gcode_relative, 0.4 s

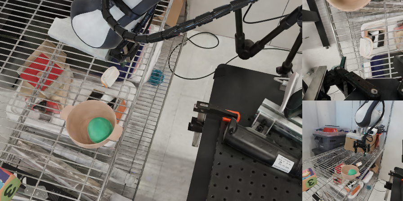R 609 -160 105, -1 1 -100, 98 -17 -1, 88. Camera 342 326 852, 15 -47 -87, -95 -30 0

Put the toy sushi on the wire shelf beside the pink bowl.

G91 G1 X0.4 Y-0.3 Z0.3 A0.0 B0.0 C0.0 S87.9
